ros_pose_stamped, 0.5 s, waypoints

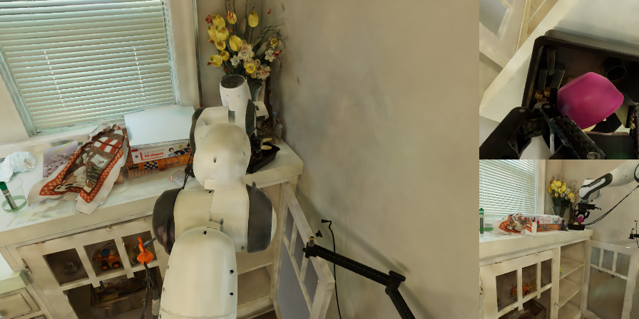R 652 -571 90, 24 -34 -91, 90 44 7, 60. Camera -123 -2 718, 67 -46 -58, -57 -82 0
pose: {position: {x: 0.6522, y: -0.5707, z: 0.0901}, orientation: {x: 0.523, y: 0.826, z: -0.082, w: 0.196}}
gripper: {position: 0.0605}

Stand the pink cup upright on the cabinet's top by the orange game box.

pose: {position: {x: 0.6372, y: -0.5537, z: 0.1328}, orientation: {x: 0.523, y: 0.827, z: -0.078, w: 0.190}}
gripper: {position: 0.0201}
